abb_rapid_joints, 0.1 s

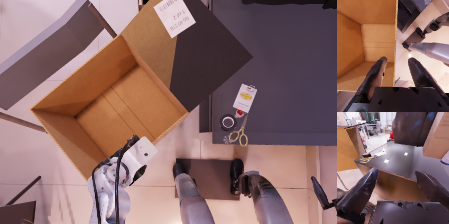R joints 6 -15 -19 56 16 -52 56, 196 -225 100, 90 36 -25, 38 -93 0, 79. L joints -26 89 -37 2 -35 36 -50, 233 312 194, 17 -15 -97, -74 -67 -3, 43. Camera 299 208 846, 9 4 -100, 3 -100 -3
T_ROB_R: MoveAbsJ [5.8,-14.9,-19.0,55.9,16.4,-52.1,55.8], vmax, fine, tool0;
T_ROB_R: g_MoveTo 79.2;
T_ROB_L: MoveAbsJ [-25.7,89.3,-36.8,2.0,-35.5,36.0,-50.1], vmax, fine, tool0;
T_ROB_L: g_MoveTo 42.8;

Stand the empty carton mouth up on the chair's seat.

T_ROB_L: MoveAbsJ [-25.7,90.5,-35.8,1.5,-36.9,36.0,-50.9], vmax, fine, tool0;
T_ROB_L: g_MoveTo 43.5;
